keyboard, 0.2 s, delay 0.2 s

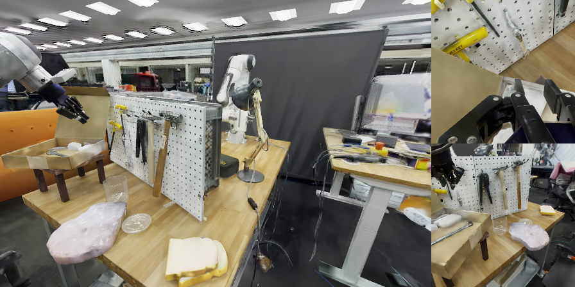R -563 149 766, 47 79 39, 28 29 -92, 29. Camera 464, 1 30 95, 100 -3 0

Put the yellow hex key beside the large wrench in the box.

> d8 r2 w7 i2 q4 l6 x1
